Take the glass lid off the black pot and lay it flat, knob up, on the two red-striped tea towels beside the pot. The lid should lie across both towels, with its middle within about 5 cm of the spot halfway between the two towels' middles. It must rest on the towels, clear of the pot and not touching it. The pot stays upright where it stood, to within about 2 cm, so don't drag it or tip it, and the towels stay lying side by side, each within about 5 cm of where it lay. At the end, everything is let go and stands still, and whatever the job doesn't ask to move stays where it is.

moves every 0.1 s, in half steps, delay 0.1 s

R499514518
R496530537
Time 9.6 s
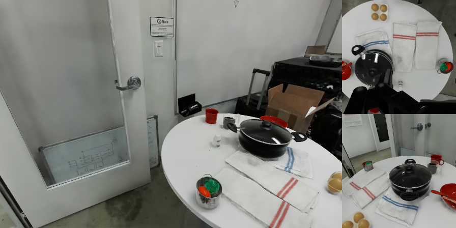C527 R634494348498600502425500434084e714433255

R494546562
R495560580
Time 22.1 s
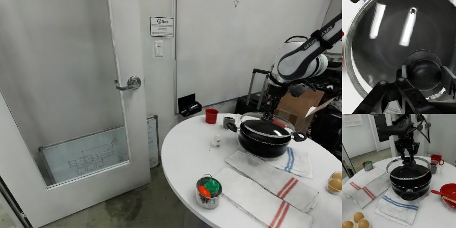C527 R621600429499600499425499434045e659462345

R474474403
R478470398
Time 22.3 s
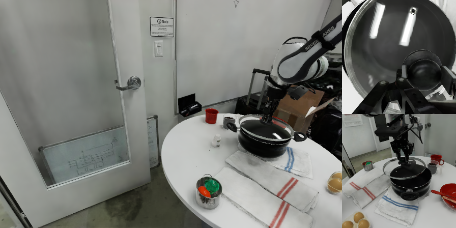C527 R617600424499600499425499434045e658460343

R481468396
R478468390
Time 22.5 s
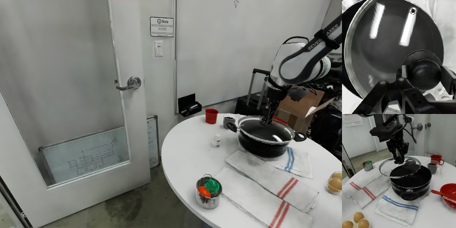C527 R615599419499600499425499434045e657458341

R478468386
R478470388
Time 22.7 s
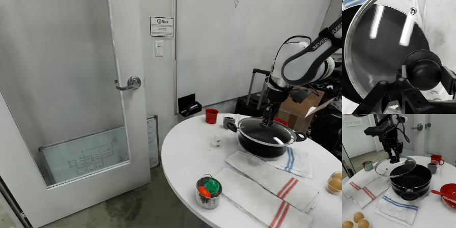C527 R612598411499600499425499434045e656455337

R478472386
R476474388
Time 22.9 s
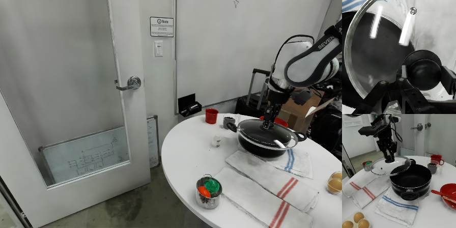C527 R609597404499600499425499434045e655453334

R478476390
R476480390
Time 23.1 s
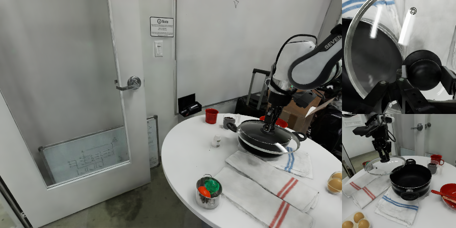C527 R606597398499600499425499434045e654451331

R476484390
R477488392
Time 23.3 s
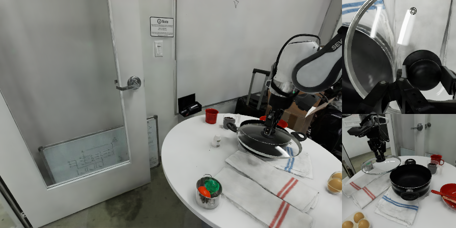C527 R603597391499600499425499434045e653449328

R477502396
R478516400
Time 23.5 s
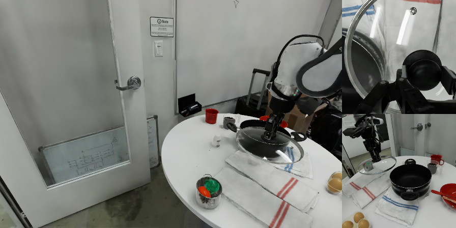C527 R600598384499600499425499434045e651448326

R481524408
R488546425
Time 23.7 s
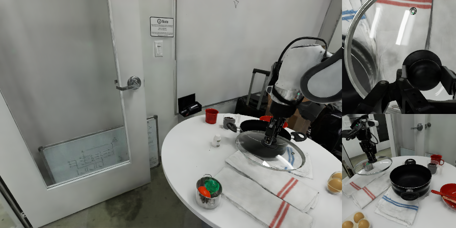C527 R597600378499600499425499434045e649448324

R493566442
R497580456
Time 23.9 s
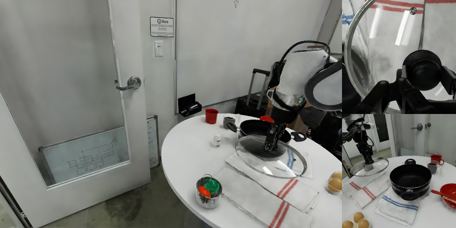C527 R596603373499600499425499434045e647450323

R499594470
R500600478
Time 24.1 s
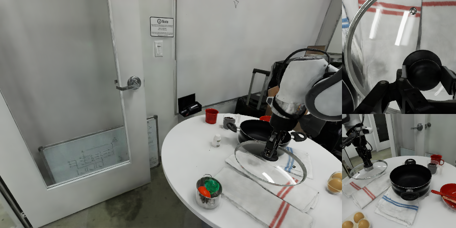C527 R596610370499600499425499434045e644453325

R496598485
R492570491
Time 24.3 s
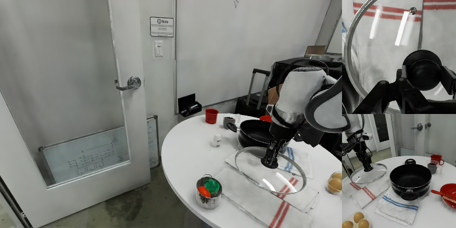C527 R597617369500600500425500434045e641458327

R489562496
R489554498
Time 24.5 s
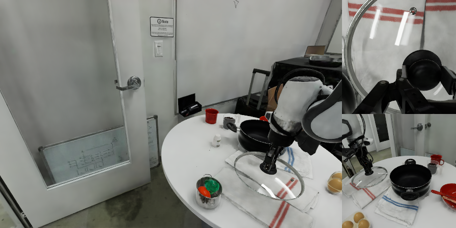C527 R597622369500600500425500434045e639462328

R489550496
R491544495
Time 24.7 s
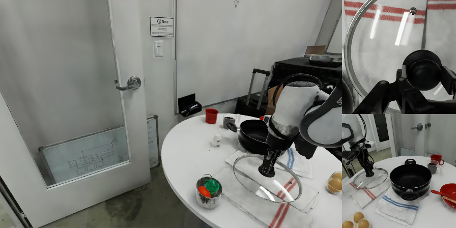C527 R597626369500600500425500434045e638465330

R493540493
R495534493
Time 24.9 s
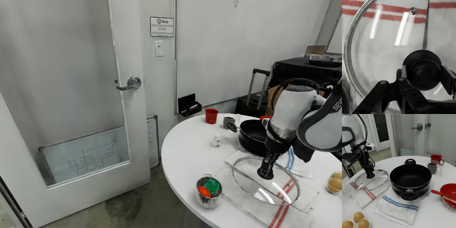C527 R596629369500600500425500434045e636468331

R495528493
R495524493
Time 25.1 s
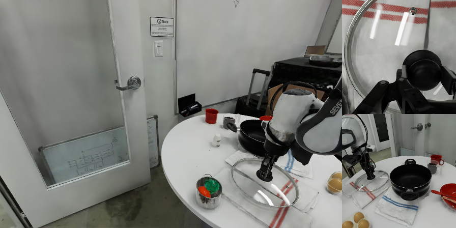C527 R596631370500600500425500434045e636470331

R495520493
R496518490
